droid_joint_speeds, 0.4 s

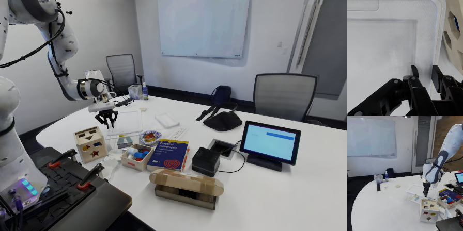R joints 24 35 -4 -127 -9 162 -15, 499 183 141, 3 -7 -100, -69 72 -7, 25. Camera -60 -638 660, 75 48 -45, 52 -85 -4

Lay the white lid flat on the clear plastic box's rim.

[-0.01, 0.02, 0.00, 0.00, 0.00, 0.03, -0.01, 1.00]
